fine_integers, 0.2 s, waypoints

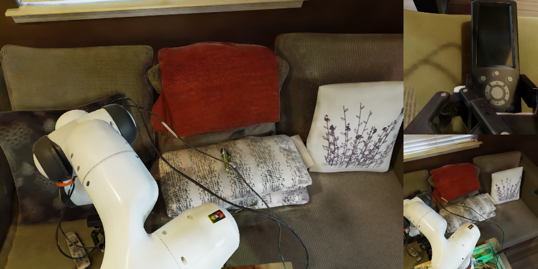R 277 228 50, -69 -5 -72, -8 100 0, 57. Camera -208 -32 1260, 64 -6 -77, -9 -100 0
27732,22810,4981,931,-23703,321,5690

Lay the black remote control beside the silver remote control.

27732,22810,3781,884,-23674,356,1711
